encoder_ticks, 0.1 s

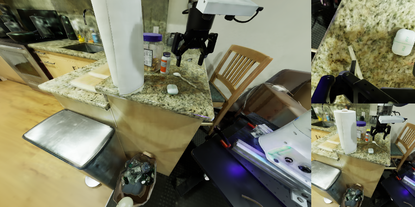R joints 11 -15 24 -134 7 119 45, 370 275 104, -2 -1 -100, 26 96 -2, 88. Camera 96 574 240, 64 -38 -66, -46 -88 6
2174,1881,2318,528,2127,3398,2564,88

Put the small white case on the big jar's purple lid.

2185,1946,2393,548,2117,3460,2791,88
